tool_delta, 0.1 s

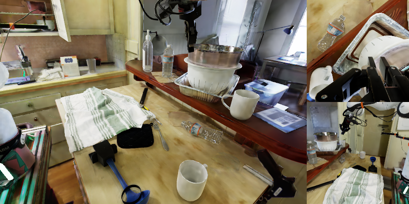R 149 93 643, 22 93 29, 0 -30 96, 16. Camera 489, 2 46 89, 100 -4 0

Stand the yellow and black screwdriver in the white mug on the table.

R561457567492512536501
